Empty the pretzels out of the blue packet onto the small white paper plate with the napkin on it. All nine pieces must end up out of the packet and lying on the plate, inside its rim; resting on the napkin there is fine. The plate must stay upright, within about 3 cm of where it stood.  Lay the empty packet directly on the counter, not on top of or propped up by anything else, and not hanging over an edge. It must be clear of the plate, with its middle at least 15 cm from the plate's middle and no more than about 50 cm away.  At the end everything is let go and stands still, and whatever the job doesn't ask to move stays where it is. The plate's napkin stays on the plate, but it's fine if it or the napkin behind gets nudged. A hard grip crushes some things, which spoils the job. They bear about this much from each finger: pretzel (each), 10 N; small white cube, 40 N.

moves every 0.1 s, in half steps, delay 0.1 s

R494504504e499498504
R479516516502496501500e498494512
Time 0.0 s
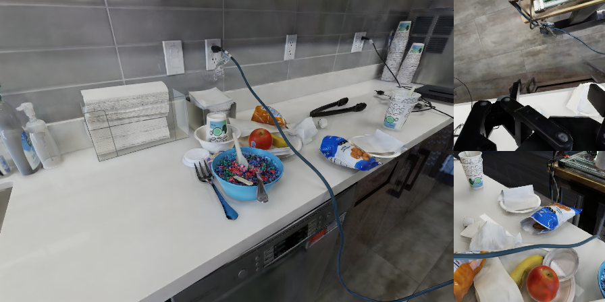C530 R676495389525597496409522465088e685423275

R456536532505492504500e492488527
R425558551506488507500e485482544
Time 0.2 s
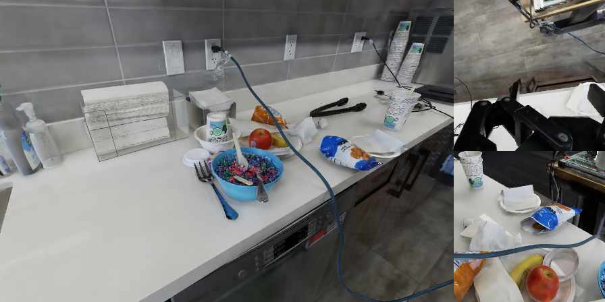C530 R674496390524597497409522464088e685423276

R395582561507484509500e478476562
R372602565509482510500e472474579
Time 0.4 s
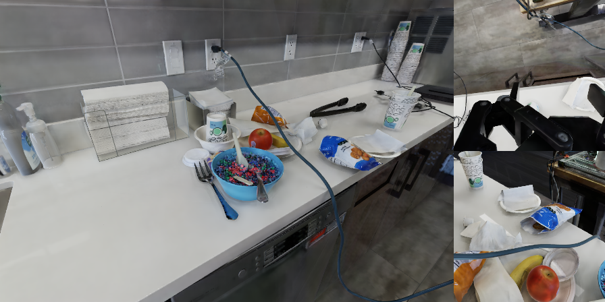C530 R668501395522598501410520461088e684422279

R353620564508480512500e465472592
R341634557509480516500e458474599
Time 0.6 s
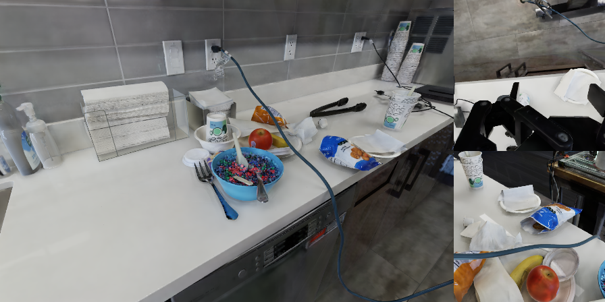C530 R658509400519598505412519456088e682420285

R333644545508480518500e451478605
R332650530507482520500e445484610
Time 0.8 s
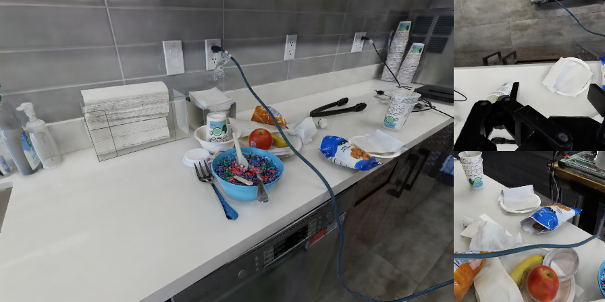C530 R645520404514599509414516451088e679418292

R335650512507484522500e441490608
R342646498507488522500e438496605
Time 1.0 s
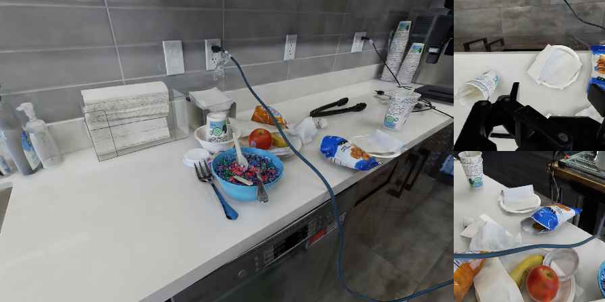C530 R632531405508599512416513447088e675417299

R355640483506490524500e439502599
R371628472507492522500e440508590
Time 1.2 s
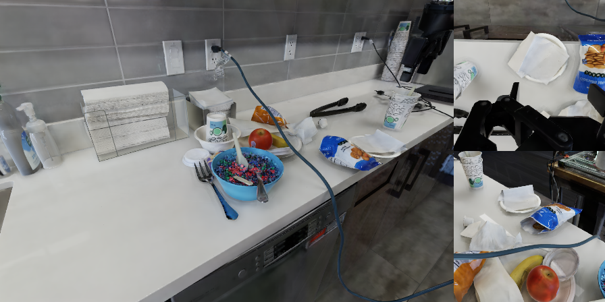C530 R621542404502599514418509444088e670417307

R389616466505494521500e443512581
R407598462504496519500e448514570
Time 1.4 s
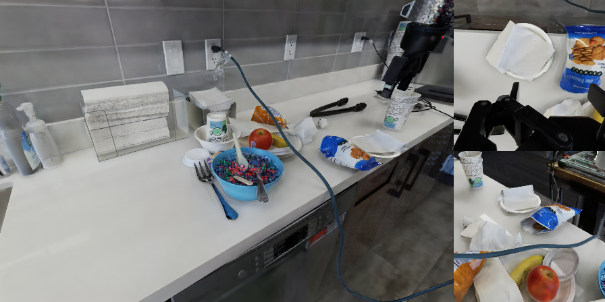C530 R612551402496599515419506441088e666418313

R424580464502498516500e454514558
R443560470501500513500e464512544
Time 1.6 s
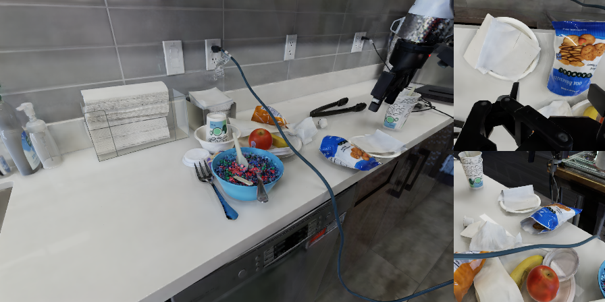C530 R606558399492598516420503440088e662419318

R461538479501500509500e476510529
R478520490502502507500e486506514
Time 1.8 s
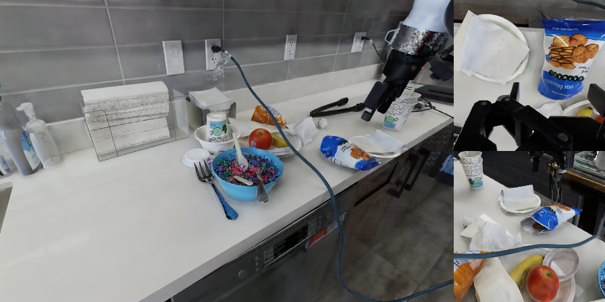C530 R603562397489598516420501440088e660420321

R489506496
R494498498
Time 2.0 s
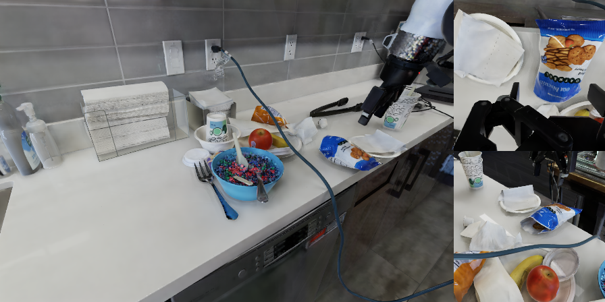C530 R602564397488598516420500440088e659420322

R495496496
R495496496
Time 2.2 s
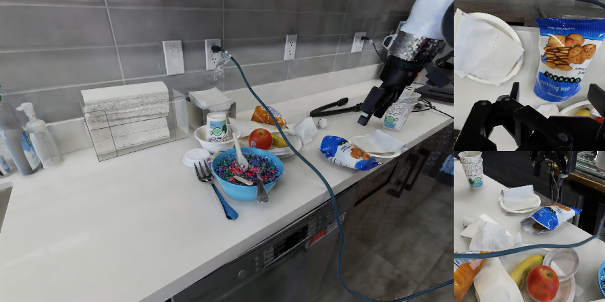C530 R602564397488598516420500440088e659420322

R495496496
R497496497
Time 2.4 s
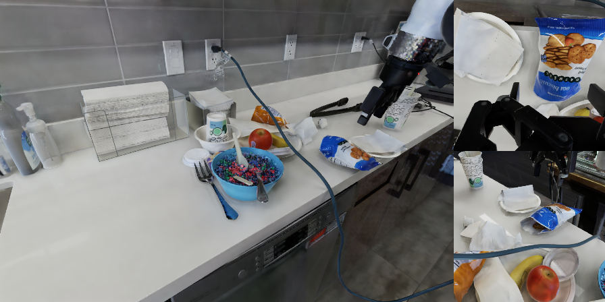C530 R601563397488598517420500440088e659420322

R498498495
R499498497
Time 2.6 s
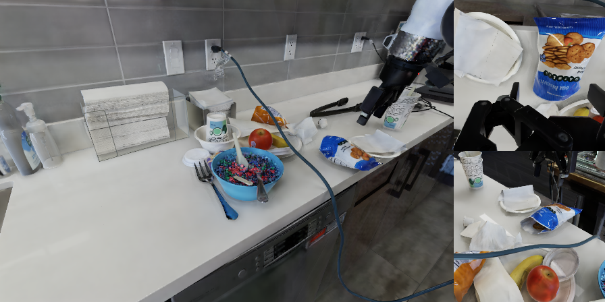C530 R601564397487598517420500440088e659420322

hold
hold
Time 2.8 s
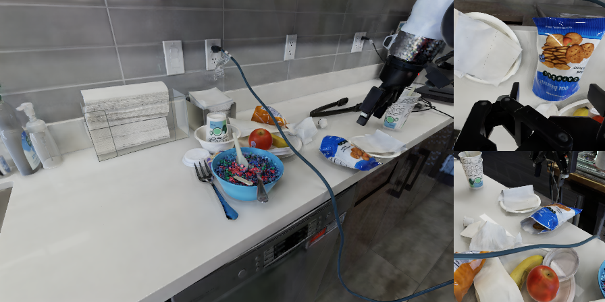C530 R601563396487598517420500441088e659420322

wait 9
R481522495
R460542491501498498500
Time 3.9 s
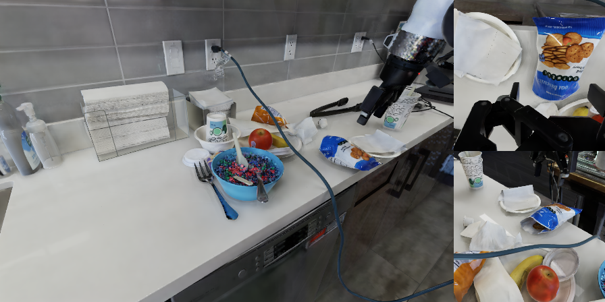C530 R601563396487598517419499441088e659420322

R462544494
R454562497
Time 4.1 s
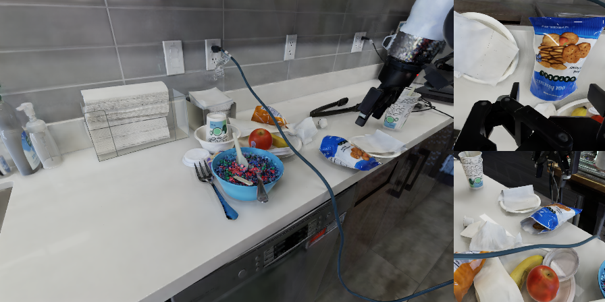C530 R598565394487598517420500441088e658421323

R450574507498496499500
R457586518
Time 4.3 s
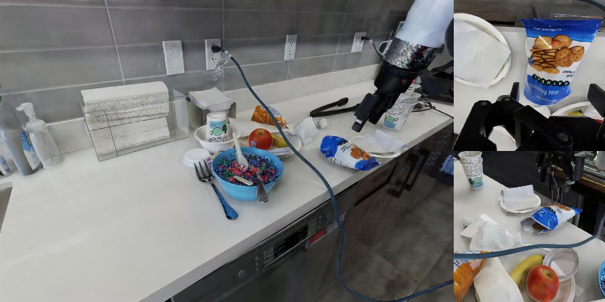C530 R595568392487598517420500440088e655422326

R464594527
R478578530
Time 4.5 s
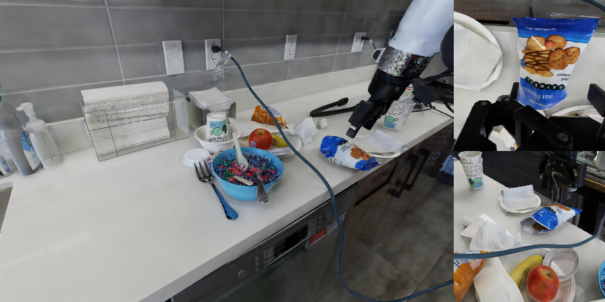C530 R593573392487598517420499440088e652424330

R483574532
R485566533
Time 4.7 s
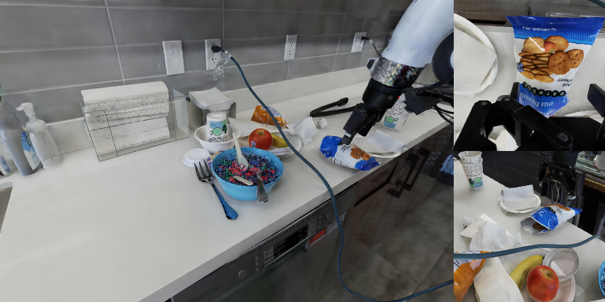C530 R592578393487598516420499440088e649426334

R486562531
R488550525
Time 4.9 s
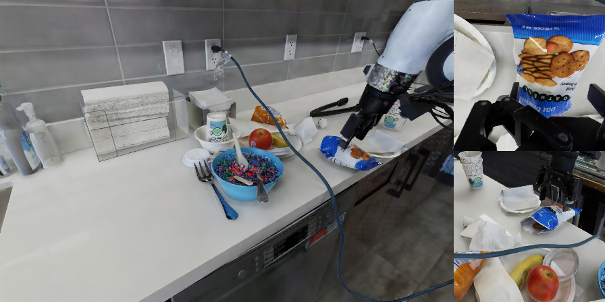C530 R591581394487598516420499440088e646428337

R491548524
R491544524
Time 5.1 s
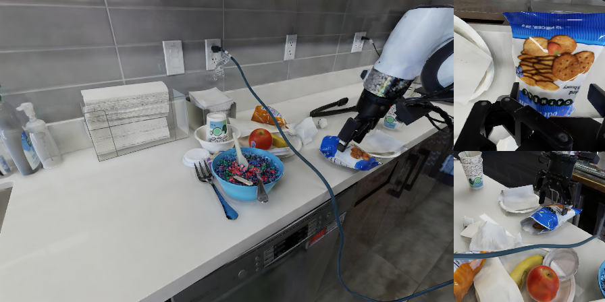C530 R591583394487598516420499440088e644430339

R493540523
R493540523
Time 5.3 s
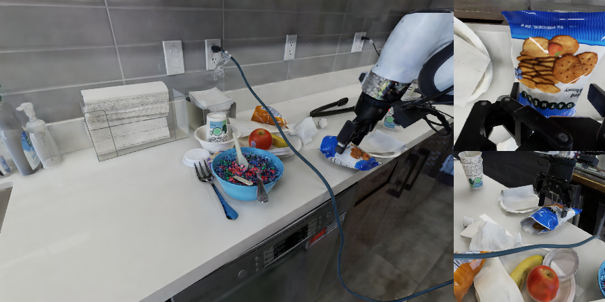C530 R591585395487598516420499440088e643431340

R493540523
R494540521
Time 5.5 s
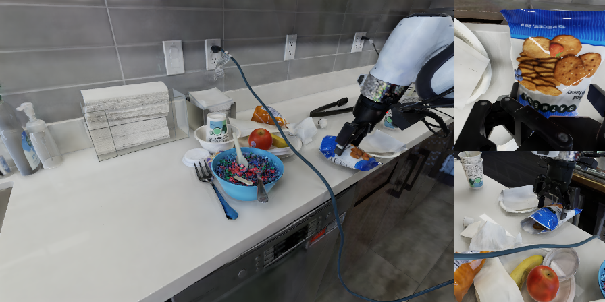C530 R590586395487598516420499440088e642432341

R494538521
R495536518
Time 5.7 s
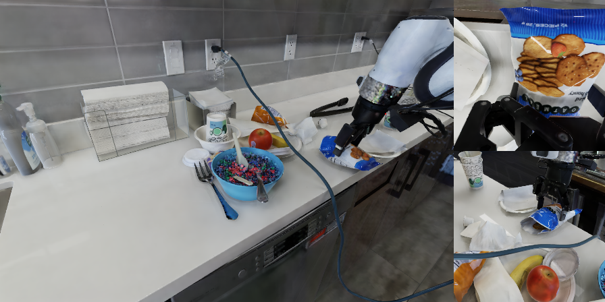C530 R590587396487598516420499440088e642433341

R494534515
R495532513
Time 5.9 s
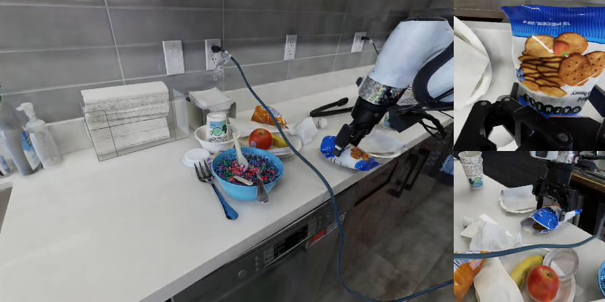C530 R590587396487598516420499440088e641433342

R495532513
R495530513
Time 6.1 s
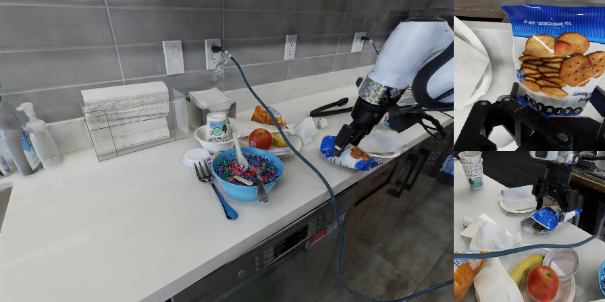C530 R590588396487598516420499440088e641434342

R495524513
R497520514
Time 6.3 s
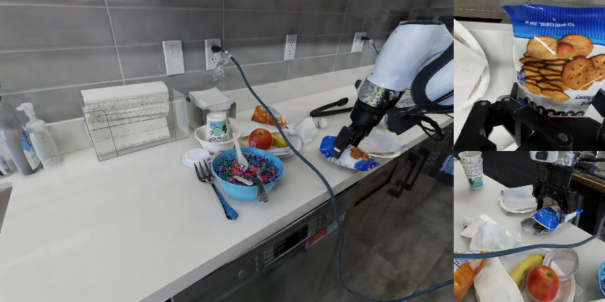C530 R590590396487598516420499440088e640435343

R498512512
R499504508
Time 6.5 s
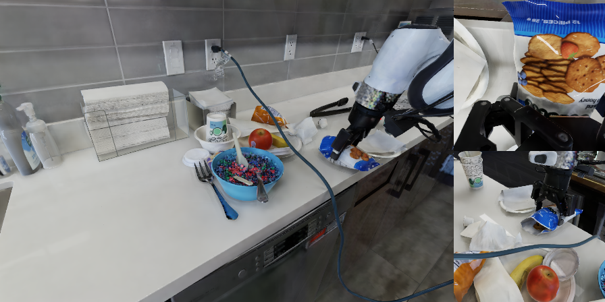C530 R590591397487598516421500439088e639436344

hold
R500496500
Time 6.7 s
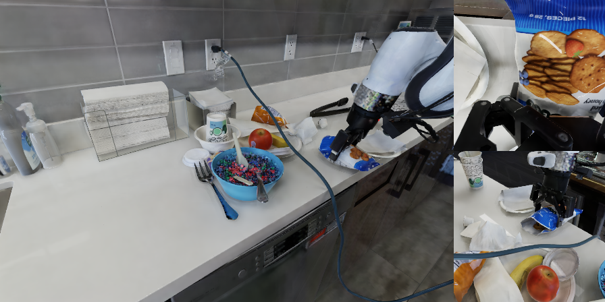C530 R589592398487598516421500439088e638436345

R501494496
R501496496
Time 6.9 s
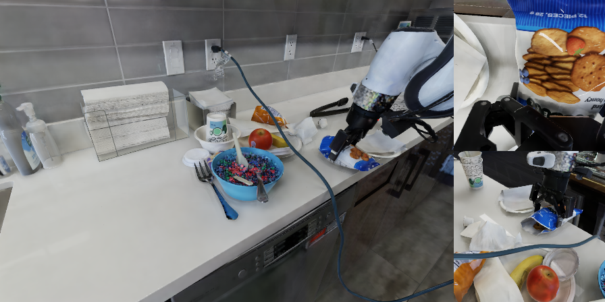C530 R589592398487598516421500439088e638437345

R503496497
R503496497
R503496497
R503496497
R503496497
R503496497
R503494497500500500473
R503494497500500500473
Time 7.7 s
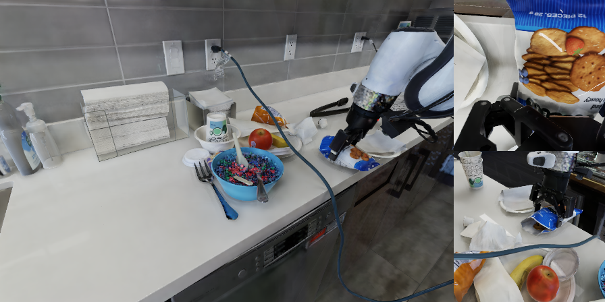C530 R589592398487598516421500439087e638436345

R503494497500500500476
R503496497500500500480
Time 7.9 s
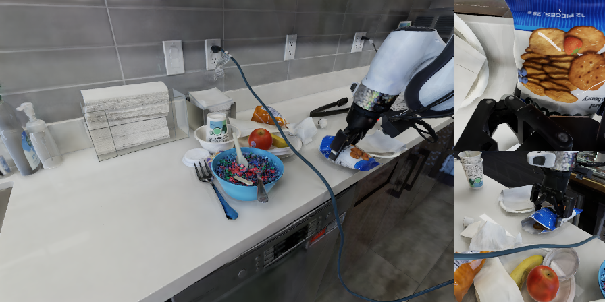C530 R589591398487598517421500439082e638436345

R503496497500500500480
R503498499500500500480
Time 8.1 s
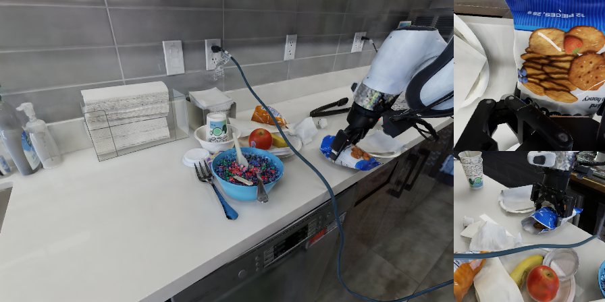C530 R590591398487598517421500439082e639436344

R507472498502504501490
R513448499504506501490
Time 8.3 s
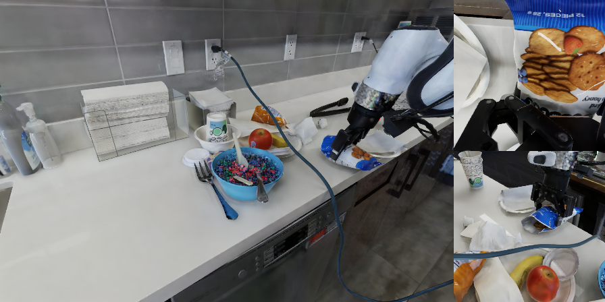C530 R590591398487598517420500439082e639435344

R520420499505510504490
R525400497505512504490
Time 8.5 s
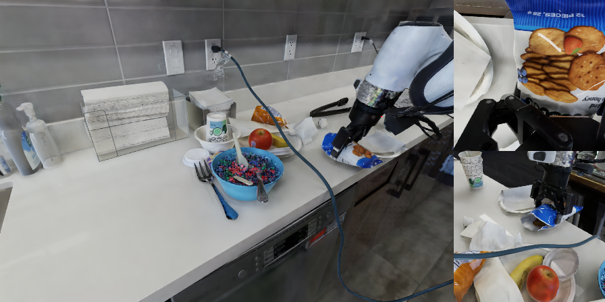C530 R590587398486597519419500441082e641433341

R529398492506522502490
R532400489504530501490
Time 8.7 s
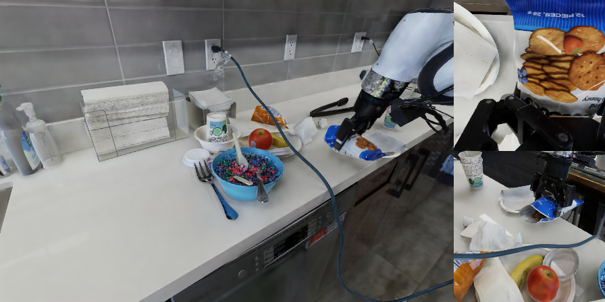C530 R592579399486597521417500444082e645429336

R525424484502538501490
R518446481500544500490
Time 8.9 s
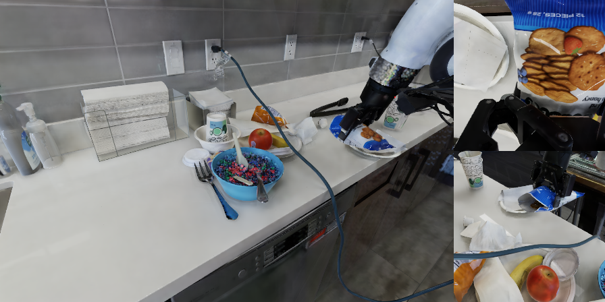C530 R594573399487596524412500452082e649425331

R514468486498548499490
R512484492498550499490
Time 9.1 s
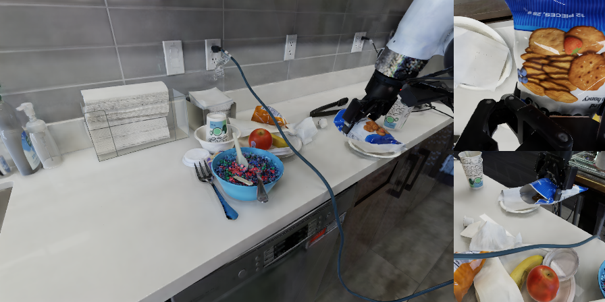C530 R595569397489596525407499463082e651423327

R509492499497552497490
R507496505497552497490
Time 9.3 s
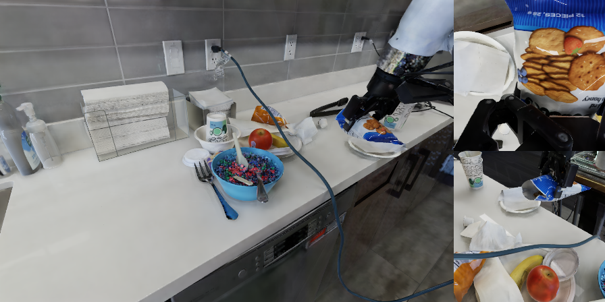C530 R596569396492596525403499475082e652422326

R505498510499552497490
R500496517499552497490
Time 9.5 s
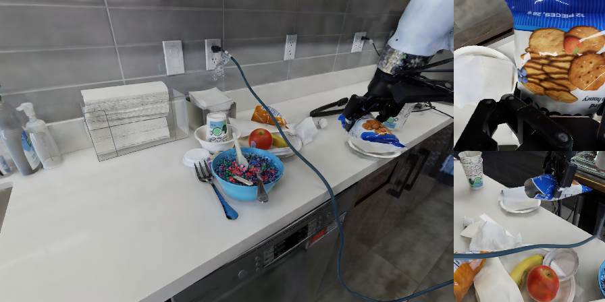C530 R597569395496597525401498489082e652422325

R500498522500552496490
R499500525500552496490
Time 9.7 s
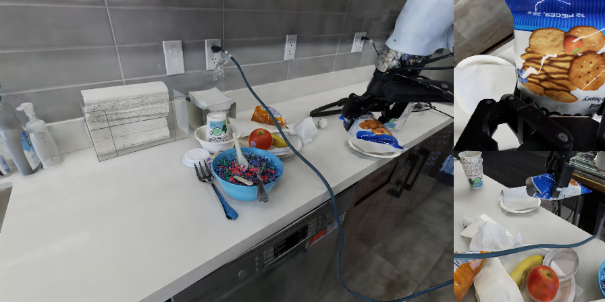C530 R598569395499597524400498502082e652422324

R498500527500554496490
R499504530499554497490
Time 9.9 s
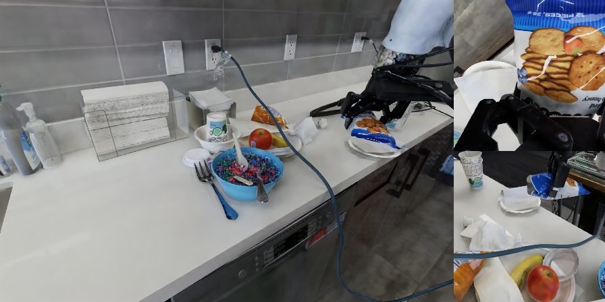C530 R598568396502597524401499515082e651422324

R499508532499554497490
R498510533497554497490
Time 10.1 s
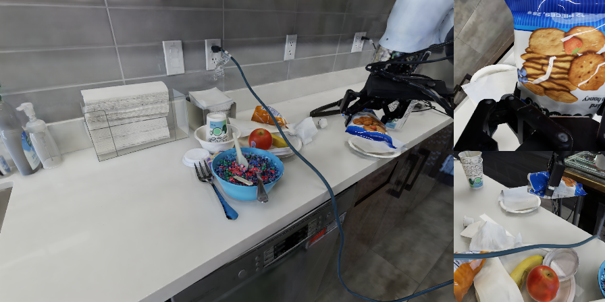C530 R599568397505597523404498529081e651422324

R500514534498554495490
R499514536498554495490
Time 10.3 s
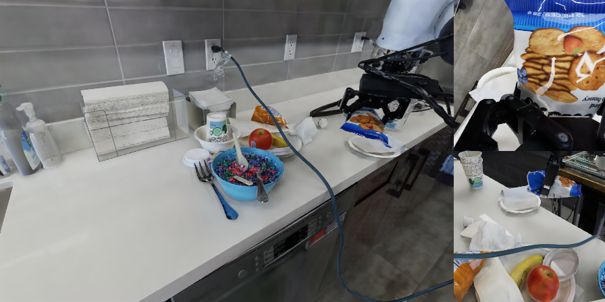C530 R600568398508597521409498542081e650423325

R499516536497554497490
R499516536497554497490
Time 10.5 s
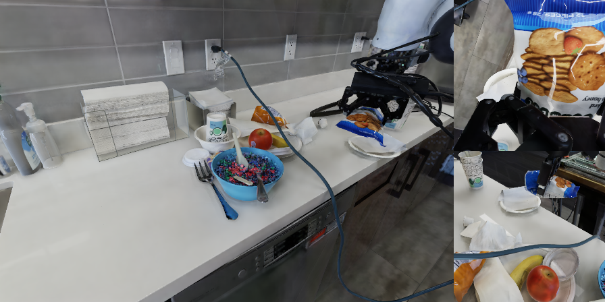C530 R601568400510598519416498554081e649423325

R500516539497552497490
R502516539497552497490
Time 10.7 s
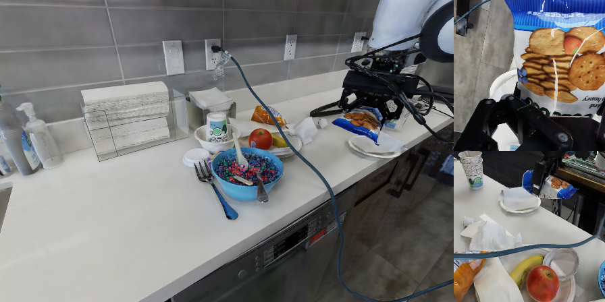C530 R601568401512598517422499562081e648424326

R503518542496554499490
R505518543496554499490
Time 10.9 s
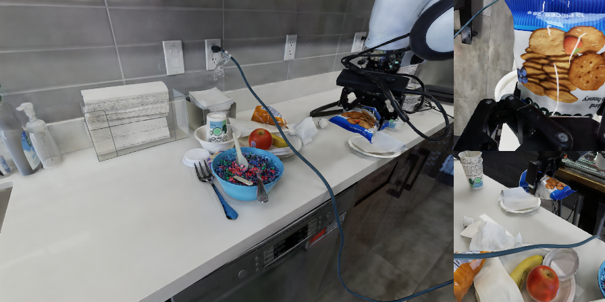C530 R603569403514598514433499574081e646425327

R505522543496552500490
R503526542496548500490
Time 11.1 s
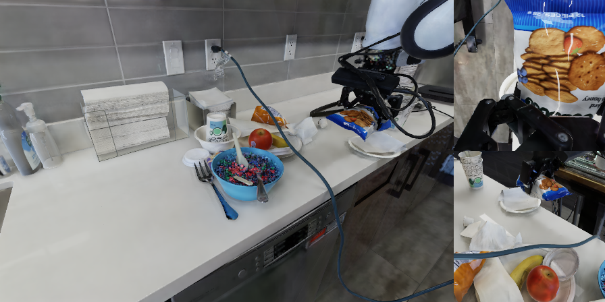C530 R604569405515598512444499583081e645425328

R501526537496538500490
R497526531495530502490
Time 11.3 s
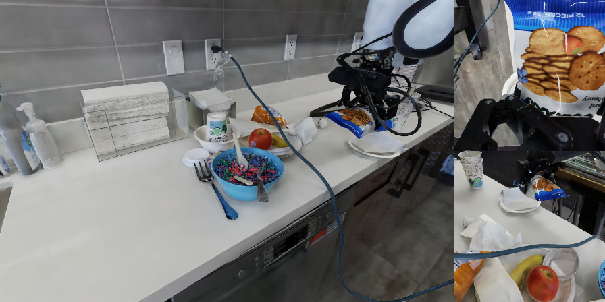C530 R604570406515598509453499588081e643426329

R492528527495524502490
R489528524494522504490
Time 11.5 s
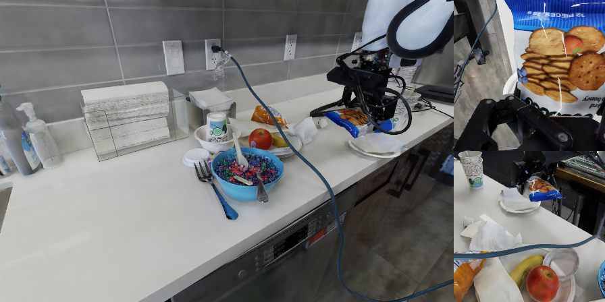C530 R605571408514599508459499591081e642427330

R487530523496522505490
R485530522495520507490
